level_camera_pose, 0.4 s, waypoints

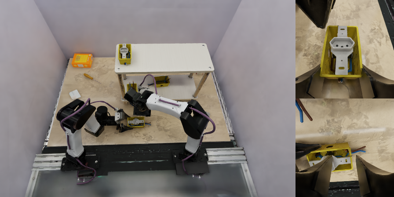R -9 892 412, 1 93 38, 100 1 -6, 45. L -77 954 375, 98 19 9, 9 -2 -100, 60. Camera 983, 2 87 50, 100 -3 0
R498723353501593538600501494045 L481739344598519509509498400060

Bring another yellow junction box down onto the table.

R503719365495571570600503504046 L481739344598518510510500400019
